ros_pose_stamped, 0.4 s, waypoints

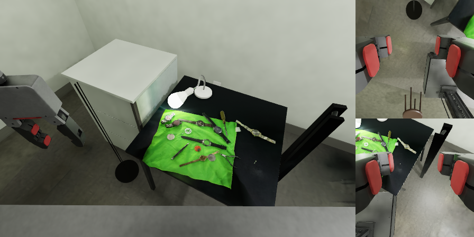R 338 -498 427, 58 1 -81, 1 -100 0, 106. L 470 431 226, 4 -1 -100, 1 -100 1, 106. Base. Camera 136 0 760, 64 1 -77, 1 -100 -1
right_pose: {position: {x: 0.3375, y: -0.4977, z: 0.4272}, orientation: {x: -0.953, y: -0.007, z: -0.304, w: 0.001}}
right_gripper: {position: 0.1060}
left_pose: {position: {x: 0.4697, y: 0.4312, z: 0.2257}, orientation: {x: 1.000, y: 0.005, z: 0.020, w: 0.004}}
left_gripper: {position: 0.1060}
base: {forward: 0.0000, left: 0.0000, turn_left: 0.000}

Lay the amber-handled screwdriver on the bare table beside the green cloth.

right_pose: {position: {x: 0.3376, y: -0.4976, z: 0.4275}, orientation: {x: -0.953, y: -0.007, z: -0.304, w: 0.002}}
left_pose: {position: {x: 0.4697, y: 0.4313, z: 0.2257}, orientation: {x: 1.000, y: 0.004, z: 0.020, w: 0.004}}
base: {forward: 0.0145, left: -0.0122, turn_left: 0.039}
